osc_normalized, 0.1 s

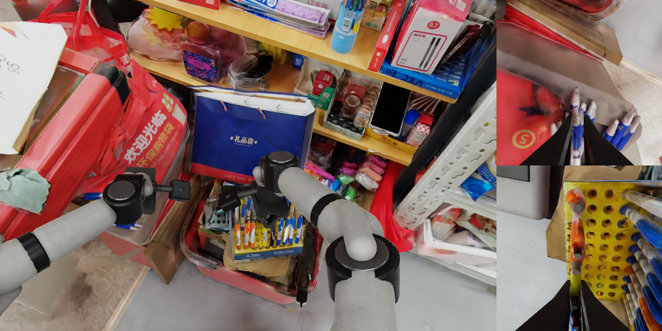R 460 -142 52, -34 -1 -94, 93 16 -34, 8. L 507 147 59, 15 8 -99, -99 -2 -15, 10. Camera 101 -82 970, 49 -1 -87, 1 -100 2

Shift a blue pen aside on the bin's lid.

[0.000, 0.000, 0.000, 0.000, 0.000, 0.000, 0.95, -0.003, 0.001, -0.001, 0.000, 0.000, 0.000, 0.78]
